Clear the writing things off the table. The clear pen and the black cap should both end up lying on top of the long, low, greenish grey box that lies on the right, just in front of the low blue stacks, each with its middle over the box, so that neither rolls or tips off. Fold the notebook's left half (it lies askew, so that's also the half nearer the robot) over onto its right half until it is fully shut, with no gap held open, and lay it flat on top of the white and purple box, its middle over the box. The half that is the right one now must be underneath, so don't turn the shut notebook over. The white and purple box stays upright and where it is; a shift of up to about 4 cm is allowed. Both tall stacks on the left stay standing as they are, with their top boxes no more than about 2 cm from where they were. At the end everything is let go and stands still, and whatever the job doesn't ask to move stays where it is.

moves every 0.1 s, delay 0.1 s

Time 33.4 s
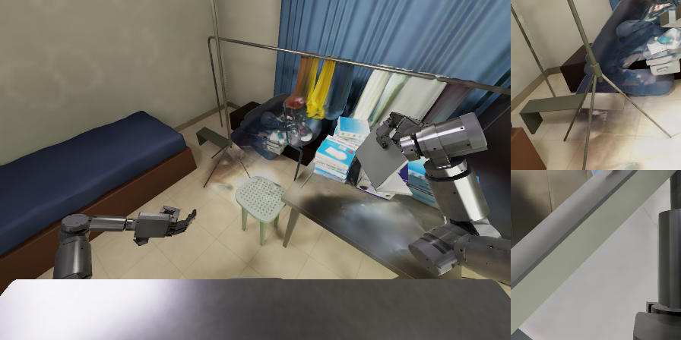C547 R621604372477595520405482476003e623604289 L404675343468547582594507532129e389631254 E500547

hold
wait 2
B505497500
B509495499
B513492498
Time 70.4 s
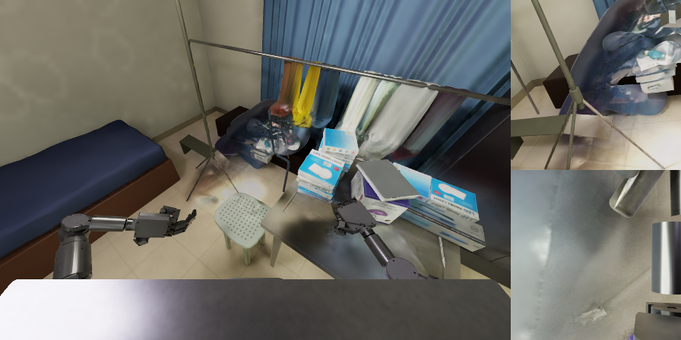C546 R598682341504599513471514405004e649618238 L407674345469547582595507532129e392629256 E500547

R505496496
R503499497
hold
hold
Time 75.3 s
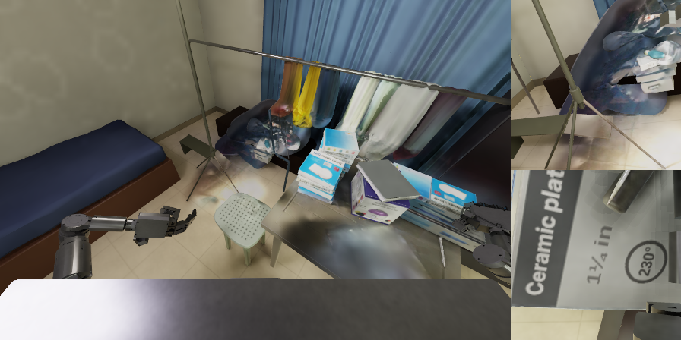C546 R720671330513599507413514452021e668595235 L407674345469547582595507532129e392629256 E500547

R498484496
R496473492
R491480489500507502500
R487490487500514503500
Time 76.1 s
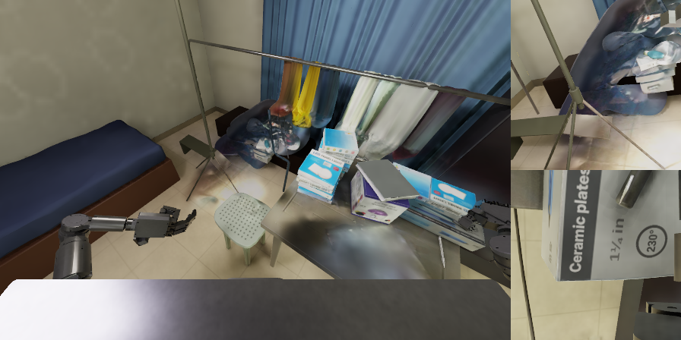C546 R716661325512599505408513463026e670589229 L407674345469547582595507532129e392629256 E500547

hold
R494501495500508502500
R487502490500517504500
R484502490501520505500
R484502490501520504500
R484502490501520504500
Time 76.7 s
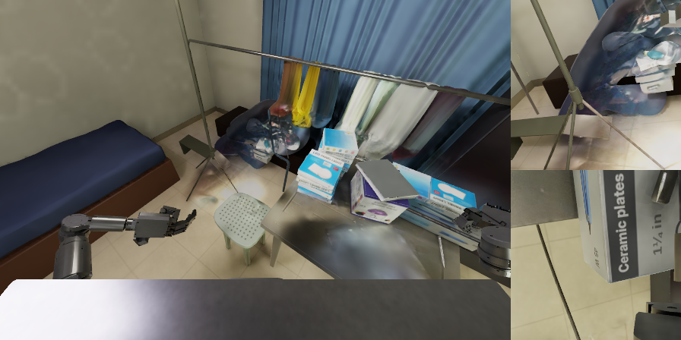C546 R712662321509600502401509487026e668593231 L407674345469547582595507532129e392629256 E500547

R484502490501520504500
R484502491501520504500
R484502491501520505500
R484502490501520504496
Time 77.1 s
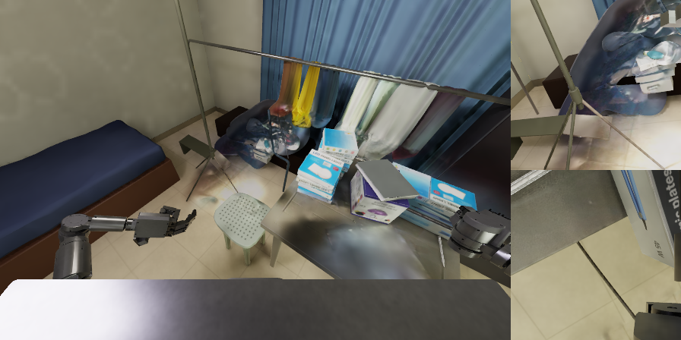C546 R705663316504600501402504517026e662602238 L407674345469547582595507532129e392629256 E500547

R485502490501520504500
R485502490501520504500
R484503490501520504500
R484507489501517503500
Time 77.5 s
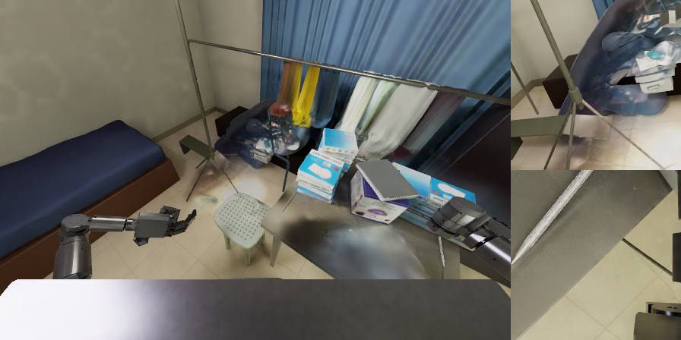C546 R699664311499600502411498546024e655610247 L407674345469547582595507532129e392629256 E500547

R485510488501513502500
R486518485500507502500
R487525483500503501500
R489525483499501500495
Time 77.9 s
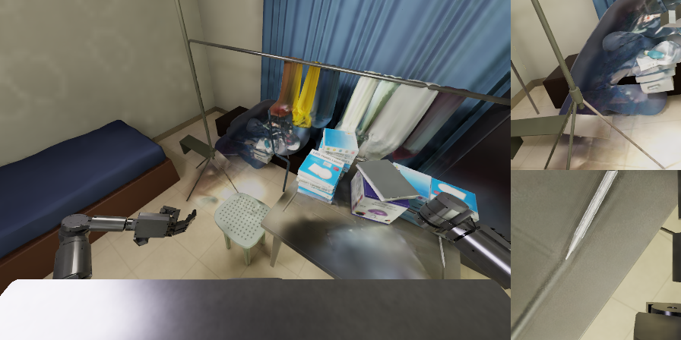C546 R693669306496600504420495560024e649614251 L407674345469547582595507532129e392629256 E500547

R490523484499500500495
R493517489
R496511492
R498505496
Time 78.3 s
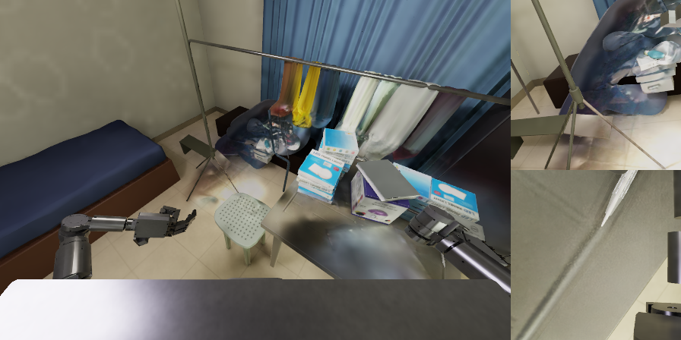C546 R689678300496600502421496561017e645618247 L407674345469547582595507532129e392629256 E500547

hold
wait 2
R503502504497500496500
R505504507494500492500
R505504509493501491500
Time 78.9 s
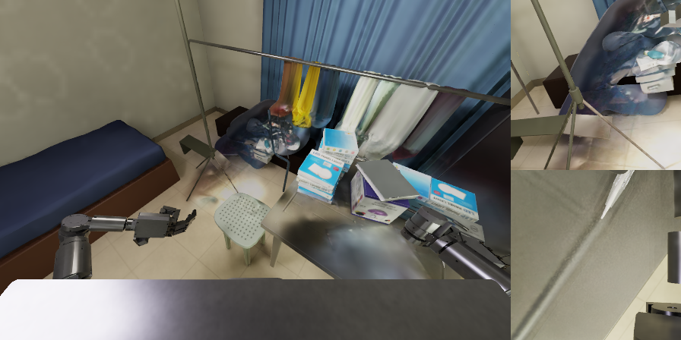C546 R690680300501600498421502561017e643619249 L408674345469547582595507532129e392629256 E500547

R505505510493501490500
R503504509495500492500
R501502506496500496500
R501501502
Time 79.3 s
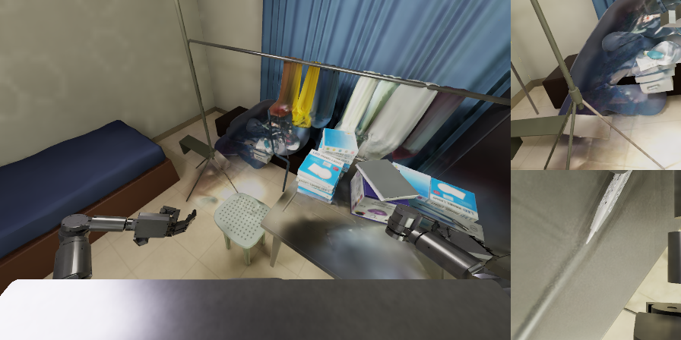C546 R691682303513599489422517561017e637620259 L407674345469547582595507532129e392629256 E500547

hold
hold
hold
R500501500
R500502500
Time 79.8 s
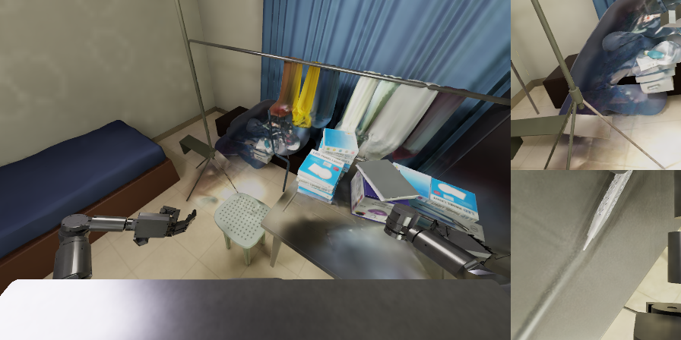C546 R692682303514598488422518561017e636619261 L407674345469547582595507532129e392629256 E500547

R499503500
R500503500
R500503500
R500503500
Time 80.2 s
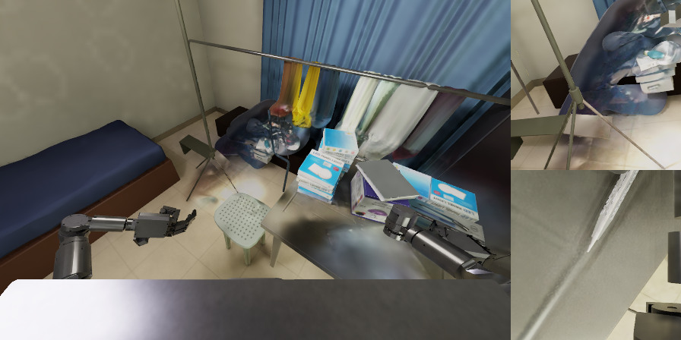C546 R692683303514598488422518560017e635619262 L407674345469547582595507532129e392629256 E500547

R500503500
R500503500
R500502500
R500502500
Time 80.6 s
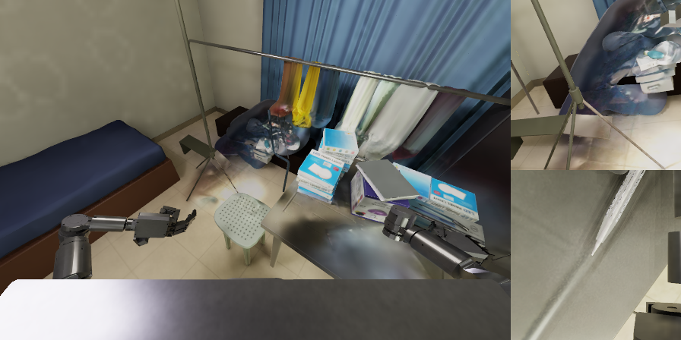C546 R691684304514598488422518560017e634620262 L407674345469547582595507532129e392629256 E500547

R500503500
R500503500
R500503500
R500503500
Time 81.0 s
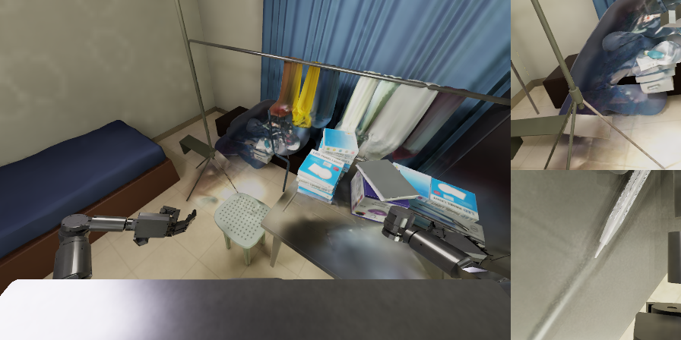C546 R691685304514598488422518560017e633620263 L407674345469547582595507532129e392629256 E500547

R500502500
R500502500
R500503500
R500502500
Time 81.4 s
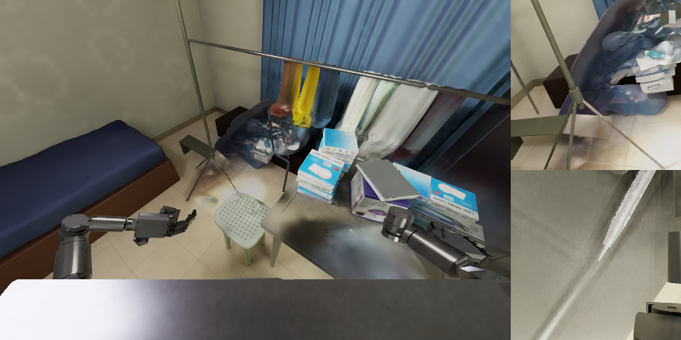C546 R691686303514598488422518560017e633620263 L407674345469547582595507532129e392629256 E500547

R501502500
R500503500
R500503500
R500503500
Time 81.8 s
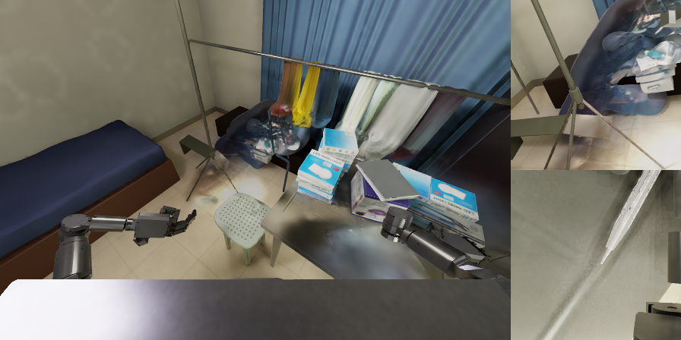C546 R692687304514598488422518560017e632620264 L407674345469547582595507532129e392629256 E500547

R500503500
R500502500
R500500500
R500500500500500500505
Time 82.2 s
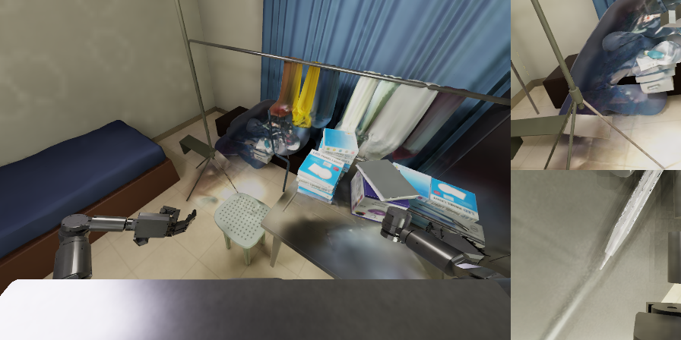C546 R692687304514598488422519560016e631620265 L407674345469547582595507532129e392629256 E500547

hold
R499499500
hold
hold
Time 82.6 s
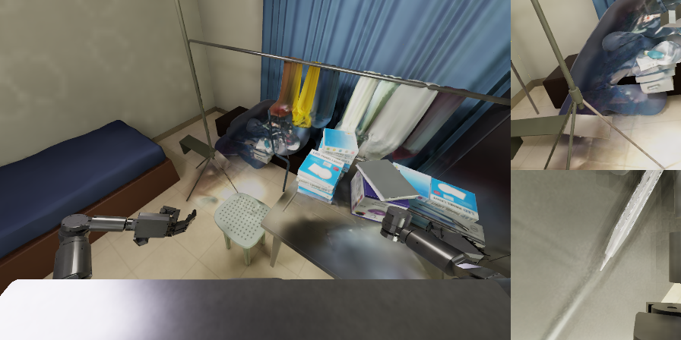C546 R692687304514598489422518560018e632620265 L407674345469547582595507532129e392629256 E500547

R501500500
R501499499
R505499495
R511500492
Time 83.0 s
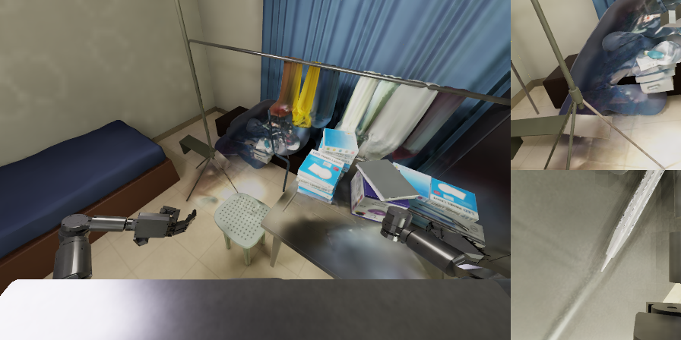C546 R692687304514598490422517560018e632620264 L407674345469547582595507532129e392629256 E500547

R513500490
R513500490
R513500490
R513500490
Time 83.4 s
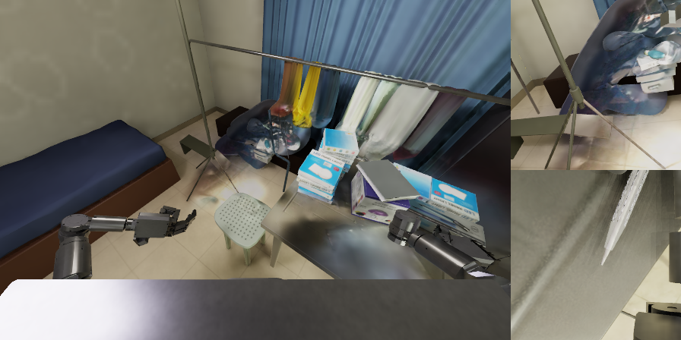C546 R697687300514598489422518560019e636620260 L407674345469547582595507532129e392629256 E500547

R511500490
R509500492
R507501494
R505501496
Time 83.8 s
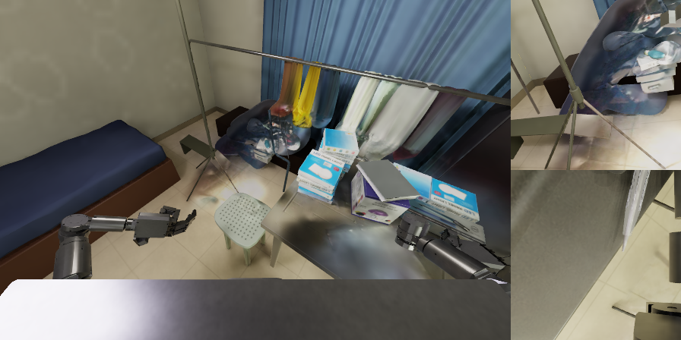C546 R701687297514598489422518560019e639619256 L407674345469547582595507532129e392629256 E500547

R502497499
R499493501
R498492502502495502500
R499493502503491504500
